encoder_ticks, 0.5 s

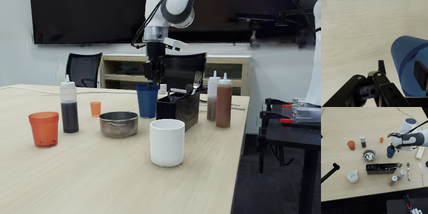R joints 13 30 4 -112 6 144 14, 592 193 108, -1 10 -100, 6 99 9, 42. Camera 144 1145 257, 40 -89 -21, -91 -41 0
2194,2389,2092,770,2115,3682,2208,42

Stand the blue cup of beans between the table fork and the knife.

2195,2403,2093,777,2116,3701,2207,0
